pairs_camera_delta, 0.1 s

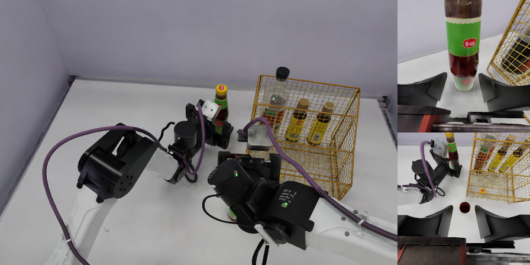R 99 95 682, 6 -38 92, 100 5 -5, 59. L 60 -34 974, 57 -62 54, 82 44 -36, 83. Camera 777, 0 -64 -77

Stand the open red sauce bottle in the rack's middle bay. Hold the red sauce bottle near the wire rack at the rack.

R: position x=+0 y=+3 z=+9 rotation rx=-0.6 ry=+0.6 rz=-0.2 grip=+1 | L: position x=+0 y=+0 z=+0 grip=+1
